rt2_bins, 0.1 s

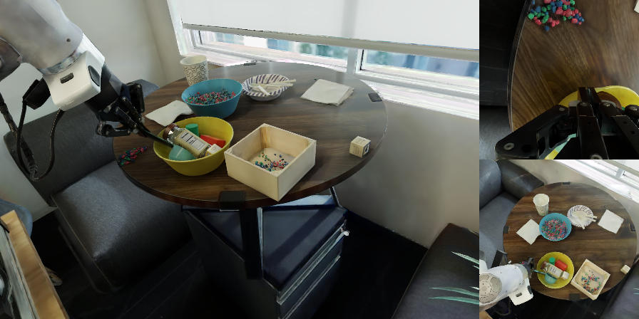R 415 -39 97, 37 12 -92, 88 27 39, 5. Camera 230 -574 386, 51 61 -61, 71 -70 -12

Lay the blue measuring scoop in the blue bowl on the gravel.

0 125 127 141 128 128 128 255
